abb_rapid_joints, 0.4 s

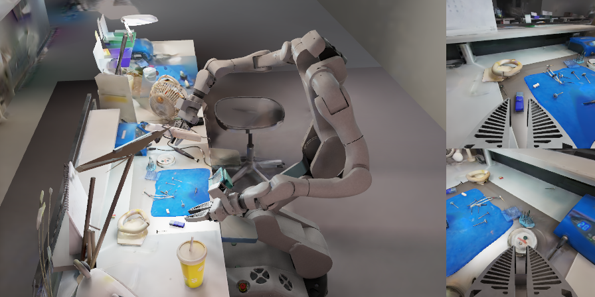R joints -55 -61 -20 -115 49 -56 19, 565 -190 89, 50 44 -75, 67 -74 1, 20. L joints 99 29 -20 -122 -20 36 -29, 513 302 71, 79 -34 -51, -39 -92 0, 33. Camera 516 1569 1246, -8 -82 -56, -99 10 0
T_ROB_R: MoveAbsJ [-55.0,-61.0,-19.9,-115.0,49.0,-56.2,18.5], vmax, fine, tool0;
T_ROB_R: g_MoveTo 20.1;
T_ROB_L: MoveAbsJ [98.7,28.9,-20.3,-121.8,-20.3,36.4,-29.1], vmax, fine, tool0;
T_ROB_L: g_MoveTo 33.3;

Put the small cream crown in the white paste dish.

T_ROB_R: MoveAbsJ [-55.1,-61.1,-19.7,-115.1,49.4,-56.8,18.2], vmax, fine, tool0;
T_ROB_R: g_MoveTo 21.2;
T_ROB_L: g_MoveTo 34.2;
